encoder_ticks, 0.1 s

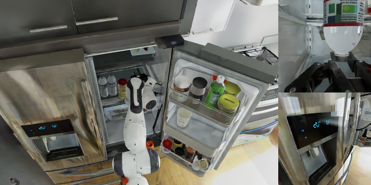R joints -7 19 -1 -81 99 168 -102, 836 -149 245, 99 7 -14, -7 100 -2, 29. Camera -257 52 1235, 67 -13 -73, -20 -98 0
1967,2263,2034,1122,3172,3955,890,29

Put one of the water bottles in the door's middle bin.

1954,2118,2035,956,3169,3895,861,0
